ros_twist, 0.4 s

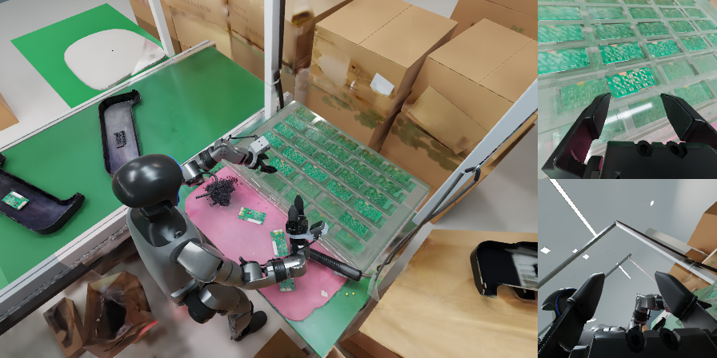R 309 -178 228, 39 49 78, 75 33 -58, 67. L 420 39 105, 69 -34 -64, -32 -94 15, 70. Camera -54 -431 1000, 39 40 -83, 71 -70 0

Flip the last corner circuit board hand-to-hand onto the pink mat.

right_twist: {linear: {x: 0.000, y: 0.000, z: 0.000}, angular: {x: 0.00, y: 0.00, z: 0.00}}
right_gripper: {position: 0.068}
left_twist: {linear: {x: 0.018, y: 0.009, z: -0.006}, angular: {x: -0.03, y: 0.00, z: 0.08}}
left_gripper: {position: 0.070}
